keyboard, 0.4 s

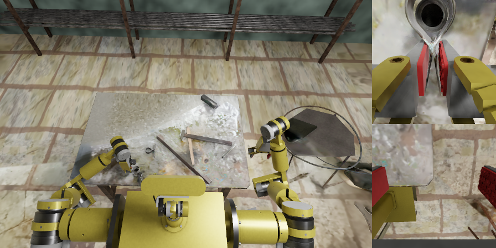R 423 1137 555, 1 100 4, 100 0 -4, 83. L -314 1306 545, 0 100 0, 8 0 -100, 10. Camera 1363, 1 83 56, 100 -2 0

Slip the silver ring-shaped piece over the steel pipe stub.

L> a1 f4 x10
